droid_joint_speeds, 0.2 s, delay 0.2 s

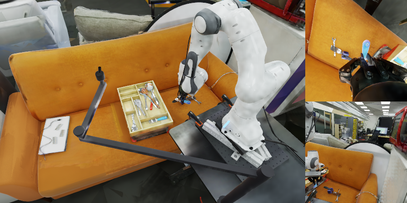R joints 6 49 -2 -138 -15 184 -5, 395 34 191, -5 -4 -100, -38 93 -1, 18. Camera -259 655 1265, 55 -31 -78, -49 -87 0

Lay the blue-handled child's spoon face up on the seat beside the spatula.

[-0.05, 0.34, -0.01, 0.24, 0.18, 0.08, 0.18, 1.00]
